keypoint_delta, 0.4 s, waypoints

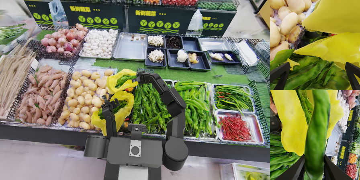R 39 1033 802, -47 67 57, -22 -71 66, 30. L -174 1145 617, 7 63 78, 88 -41 25, 99. Camera 1327, 2 84 54, 100 -2 0

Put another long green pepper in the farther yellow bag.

R442541532509498508488504484
